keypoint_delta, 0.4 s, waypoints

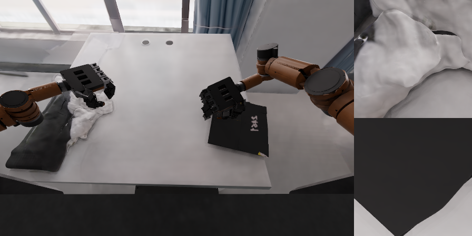R 185 663 426, 1 100 6, 98 0 -20, 28, tips -97 -80 143, -98 -116 145, -64 -120 145, -38 -90 41, -19 -109 35. L -358 597 484, -7 99 -8, 18 9 98, 46, tips -95 75 148, -99 121 153, -77 139 149, -37 91 42, -18 109 36. Base. Head 0 58. Camera 743, 0 85 53, 100 0 0

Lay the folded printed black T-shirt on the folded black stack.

R489466479484500507517500494t501504505i498495508m487481505r500500500l500500500 L500501500498500496499501505t500500500i500500500m500500500r500500500l500500500 B500500500
